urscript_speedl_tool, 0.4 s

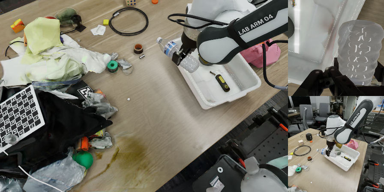R 150 632 483, -7 99 9, -71 2 -71, 55. Camera 794, 0 89 45, 100 0 0

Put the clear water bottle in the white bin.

speedl(in_tool([0.064, -0.100, -0.004, 0.03, -0.01, 0.23]), a=5)
rq_move(211)
